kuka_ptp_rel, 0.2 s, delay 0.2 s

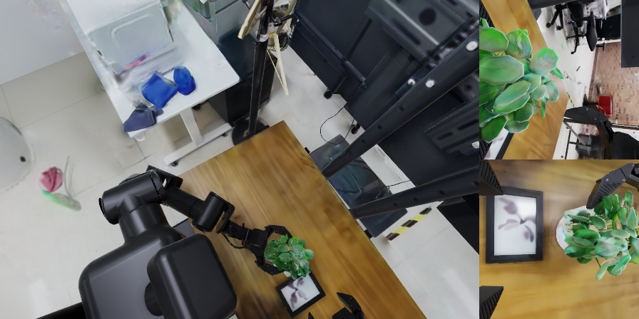R joints -2 -110 25 -126 -43 10 47, 324 -291 108, 0 42 -91, 100 0 0, 108. L joints 4 29 -47 -136 17 37 10, 320 -119 90, 62 -70 -36, -75 -67 0, 108. Camera 178 8 1012, 17 29 -94, 87 -50 0

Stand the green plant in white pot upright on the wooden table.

L: PTP_REL {A1 3.07, A2 3.55, A3 1.36, A4 -4.11, A5 0.64, A6 -0.37, A7 0.70}
L: GRIP(107.3)
